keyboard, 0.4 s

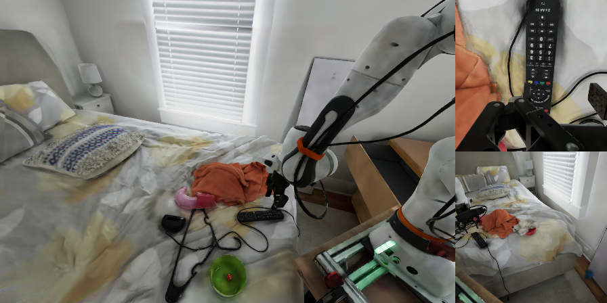R 208 587 514, -14 99 -1, 15 1 -99, 67. Camera 691, 3 56 83, 100 -5 0

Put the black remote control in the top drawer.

> a5 f48 w5
